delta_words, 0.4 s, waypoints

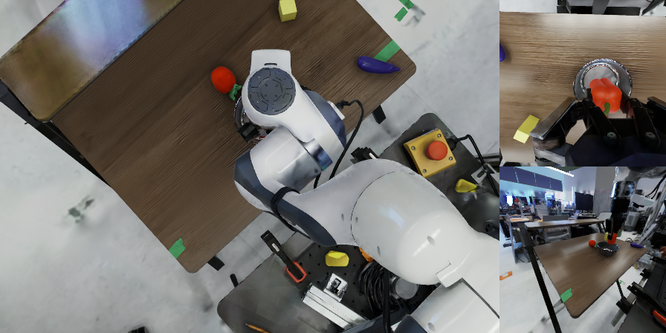R 35 1310 144, 2 100 2, -71 3 -70, 43. Camera 1414, 0 100 3, 100 0 0

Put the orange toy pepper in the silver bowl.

R left 10 up 7 away 3 tipnear 1 ccw 1 tipleft 1 close 39
